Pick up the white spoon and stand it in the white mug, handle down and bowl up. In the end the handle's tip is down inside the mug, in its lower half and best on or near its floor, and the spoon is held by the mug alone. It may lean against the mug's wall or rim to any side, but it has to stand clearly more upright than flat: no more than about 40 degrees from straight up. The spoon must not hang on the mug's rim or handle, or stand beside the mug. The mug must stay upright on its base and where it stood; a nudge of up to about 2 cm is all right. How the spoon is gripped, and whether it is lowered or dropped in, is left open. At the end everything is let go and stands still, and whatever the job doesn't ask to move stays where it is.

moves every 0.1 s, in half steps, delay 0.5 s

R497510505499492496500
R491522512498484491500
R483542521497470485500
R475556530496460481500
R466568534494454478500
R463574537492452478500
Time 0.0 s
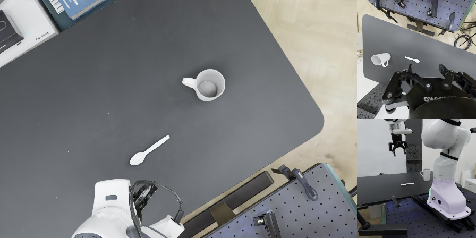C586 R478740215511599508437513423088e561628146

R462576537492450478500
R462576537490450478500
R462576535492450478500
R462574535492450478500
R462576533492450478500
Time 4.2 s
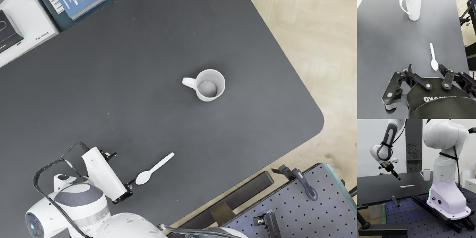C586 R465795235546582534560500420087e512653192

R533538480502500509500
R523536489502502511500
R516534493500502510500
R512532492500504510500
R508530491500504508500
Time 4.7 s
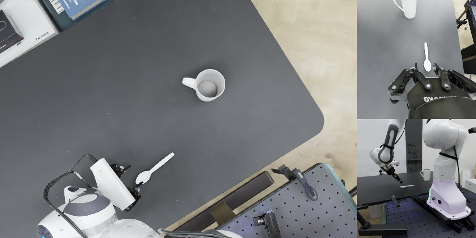C586 R472801228548580536563497423054e512653191

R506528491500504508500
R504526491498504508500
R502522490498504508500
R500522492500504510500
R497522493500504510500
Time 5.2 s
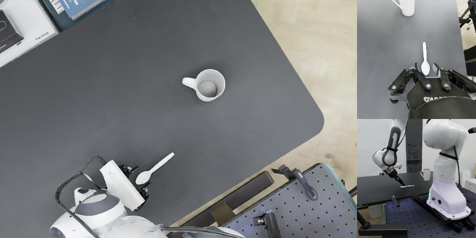C586 R476806228547580537564498423054e511654192

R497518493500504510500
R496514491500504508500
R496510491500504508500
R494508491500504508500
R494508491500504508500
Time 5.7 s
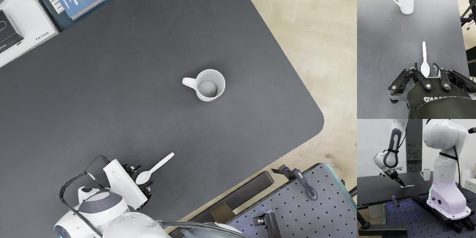C586 R478809228547580537564497423054e510656193

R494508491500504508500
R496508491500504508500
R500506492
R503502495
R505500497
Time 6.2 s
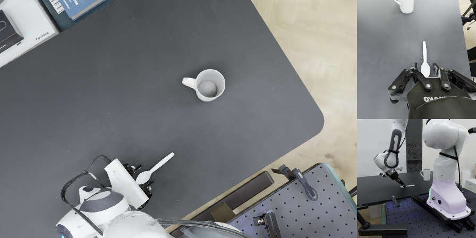C586 R478810229547580537564497423054e510656193

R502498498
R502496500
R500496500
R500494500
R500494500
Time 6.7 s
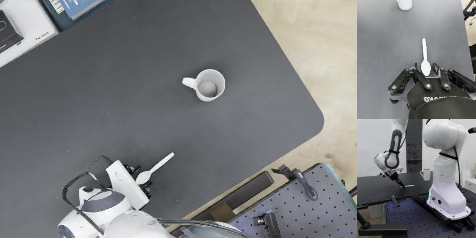C586 R477811228545582536563500422054e510656193

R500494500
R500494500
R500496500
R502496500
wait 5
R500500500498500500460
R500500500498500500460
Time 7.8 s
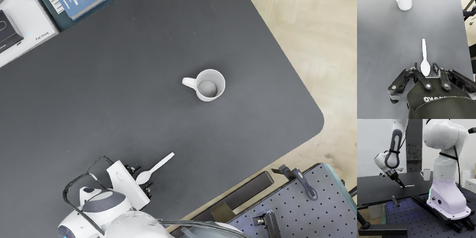C586 R477811227544582536563500422054e510656193

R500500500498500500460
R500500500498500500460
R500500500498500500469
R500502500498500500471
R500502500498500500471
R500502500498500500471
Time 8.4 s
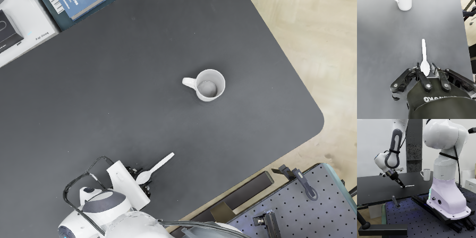C586 R477811227544582536563500422037e510656193

hold
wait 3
R500480502
R502458502500502502490
R507420514494508517490
R517386524491516531490
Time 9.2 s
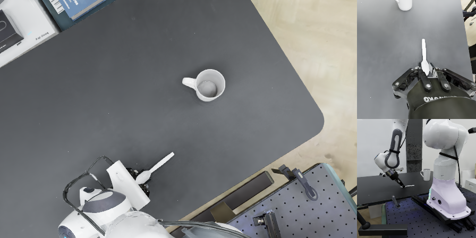C586 R477811228544582536563500422030e511655193

R534366540487520540490
R550356552487522544490
R562360556486522546490
R564370554488522547490
R566382557488522545490
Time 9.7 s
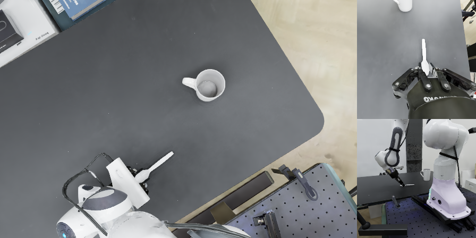C586 R476806229542585533561501421030e515652192

R563390560488522545490
R562400566488520545490
R560406572488520545490
R563416579488520545490
R562422583487520544490
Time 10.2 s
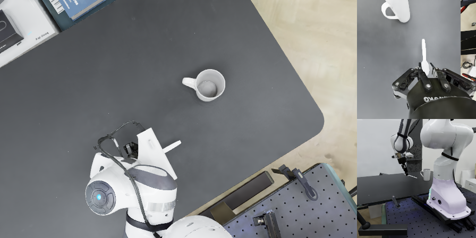C586 R483783242518597518546508411030e537636183

R556438575485518540490
R545448569484514536490
R530456562483510531490
R524462560483510531490
R523468564481510533490
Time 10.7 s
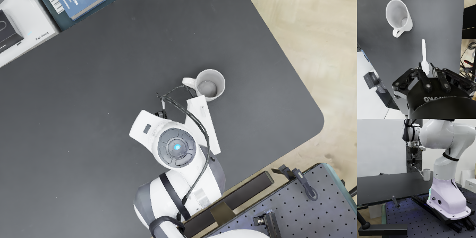C586 R496764258490599509527512405030e549630172

R524474569481510533490
R526484571481510531490
R520494570484508529490
R513500562484506525490
R505504552485502523490
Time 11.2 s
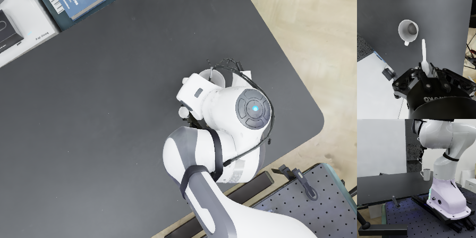C586 R507754272468595507513512402030e554629172

R500504541486500519490
R495504534486500516490
R492506527489500514490
R491506523489498512490
R492506519489498512490
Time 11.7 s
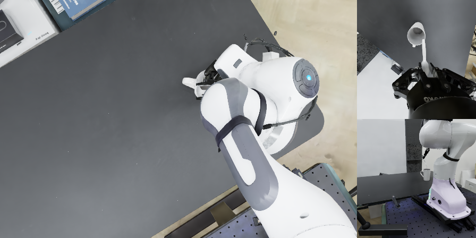C586 R516749285453588506502508400030e555631179

R492506517489498512490
R492506517491498512490
R491506514491496512490
R488506508492496509490
R487506505492496507490
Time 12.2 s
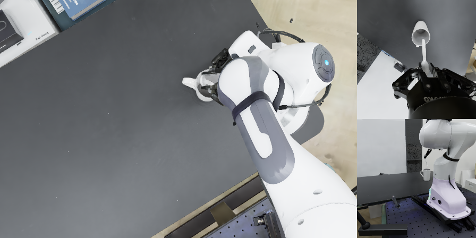C586 R518749291447584505498505400030e556633185

R484506501492494507490
R482504498492494507490
R482504498492494507490
R484506499493494505490
R487506501493496503490
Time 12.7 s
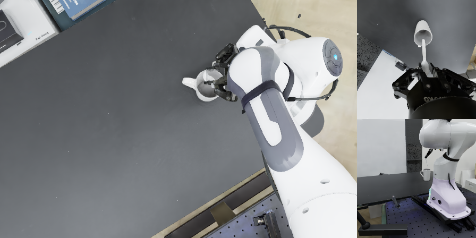C586 R520749293443582505496503400030e556634188

R491506502
R496504501
hold
hold
R503496497
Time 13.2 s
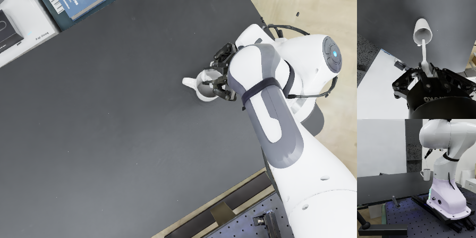C586 R519749293442581503498502400030e556634189

R503496497
R501498496
R501498496
R501498496
R501498496
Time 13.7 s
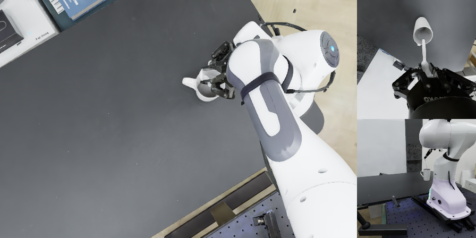C586 R518750294441581501499500400030e556635191

R501498496
R501498496
R501498496
R501498496
R499498496
R499500496
R499500496
R499502496
R499502496
R499502496
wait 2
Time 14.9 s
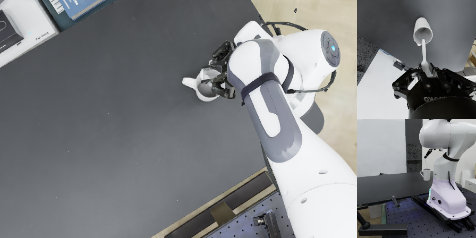C586 R518750294442581501498500400030e556635191

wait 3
R505524503
R509550504
R513578505
R517600514
R516596520
R516592522505500503490
R515580524507500504490
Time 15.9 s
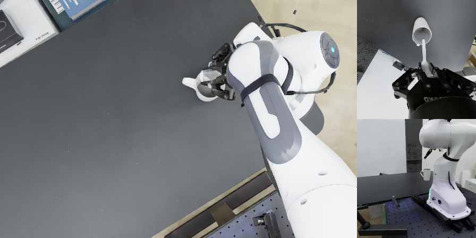C586 R518751293442581500498499400030e556635191

R515568526507500504490
R513560527508502502490
R510550529508502502490
R506542528508500502490
R504538528508500502490
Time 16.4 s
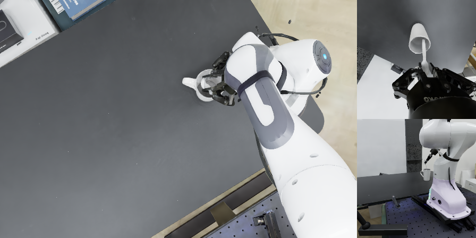C586 R520764290442582498499497400030e555638197

R504534529507500504490
R504534529507502504490
R504530529507502504490
R504530529508500502490
R504528529508500502490
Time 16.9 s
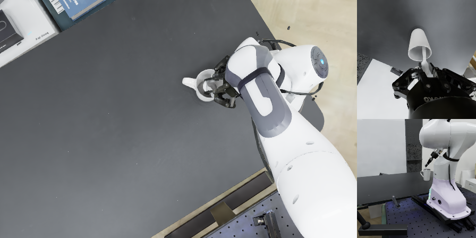C586 R522772290442582498499496400030e555641201

R502524529508500502490
R502520529508502502490
R502518529507502504490
R502516529507502504490
R503516523505500503490
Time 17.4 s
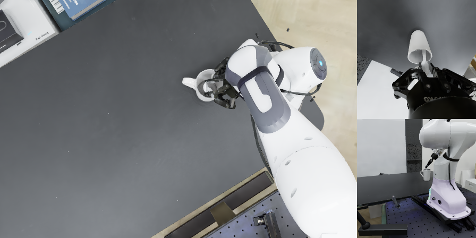C586 R522776290442582498499496400030e555642203

R503512517
R500508508
R499502504
hold
R498494498
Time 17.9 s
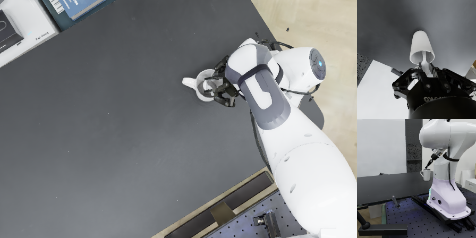C586 R522777292442581500498499400030e555643205

R501496496
R501496496
R501496496
R501496496
R501496496
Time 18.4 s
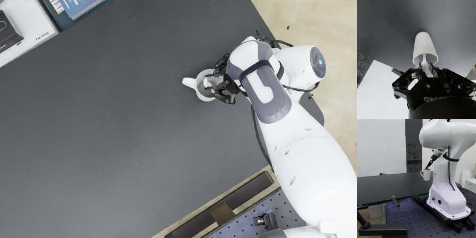C586 R522779294441581501499500400030e555645207

R501496496
R501496496
R501496496
R501496496
R501498494
R501498494
R501500494
R501500494
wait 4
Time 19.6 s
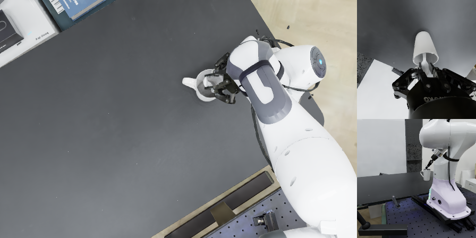C586 R522778294441581501499500400030e556645207

hold
R500500502500500498517
R500500500500500498517
R500500500500500498517
R500502500500500498509
hold
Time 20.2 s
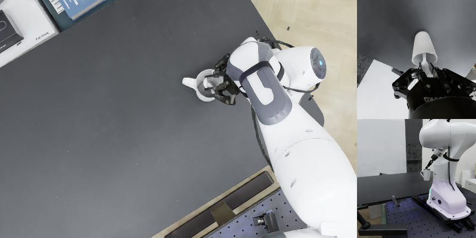C586 R522778293441581501499500400030e556645206

hold
hold
hold
hold
hold
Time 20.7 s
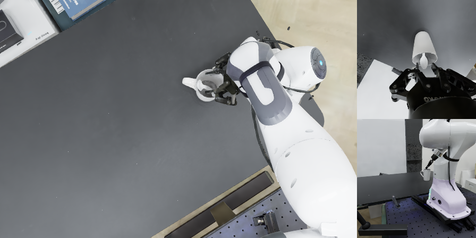C586 R522778294441581501499500400047e556645206

hold
R506478501
R512456501
R518420500500500502540
R521388496498500502540
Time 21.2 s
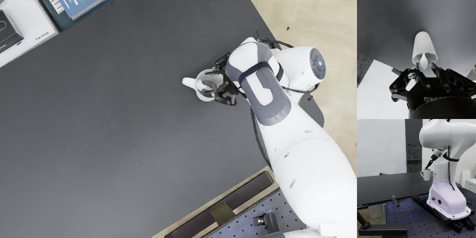C586 R522778294441581501499500400046e555644206

R521378490497500503540
R521382486497500505530
R512420482495500505520
R506456481495498505511
R502486482493498505500
R499500485493498505500
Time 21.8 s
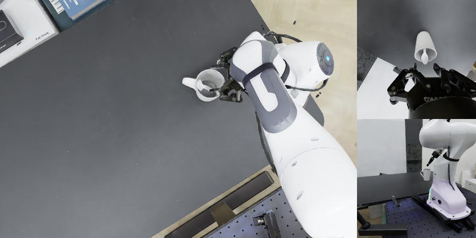C586 R525769295443582502498502400063e556641201

R501502488493498505500
R500500492495498505500
R503500497
hold
hold
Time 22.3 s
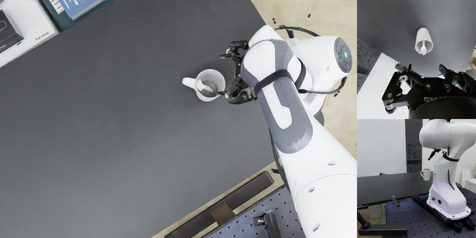C586 R527756295443582504497502400088e558636193

R499500506
R497500505
R496500507
R496500507
R497502505
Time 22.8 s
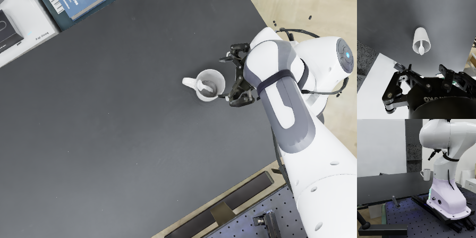C586 R528756293441581501497500400088e558636193

R499502504
hold
hold
hold
hold
hold
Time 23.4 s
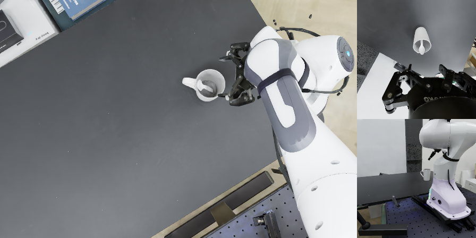C586 R527756293441581501498500400088e558636194

hold
hold
hold
hold
hold
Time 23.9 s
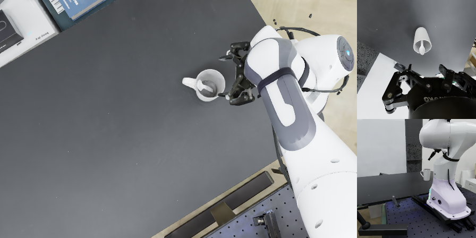C586 R527756294441581501498500400088e558637194

hold
hold
hold
hold
hold
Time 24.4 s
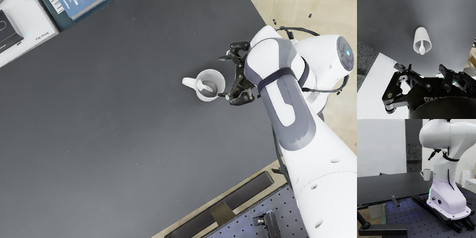C586 R527756294441581501498500400088e558637194

hold
hold
hold
hold
hold
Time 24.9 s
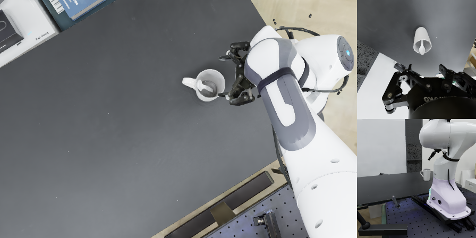C586 R527756294441581501498500400088e558637194

done
